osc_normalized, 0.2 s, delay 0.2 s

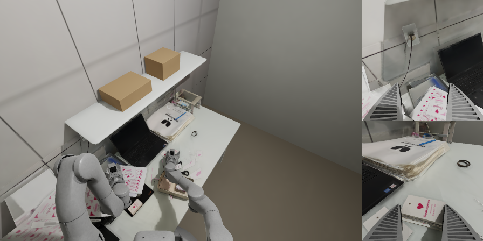R 792 -42 22, 83 -6 -55, -7 -100 0, 86. L 469 353 328, 70 52 -49, 49 -85 -20, 99. Camera -63 -61 1311, 70 -3 -72, -1 -100 3

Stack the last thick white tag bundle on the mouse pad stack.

[0.002, 0.001, 0.016, 0.000, 0.000, 0.000, -0.14, 0.000, 0.000, 0.000, 0.000, 0.000, 0.000, -0.66]
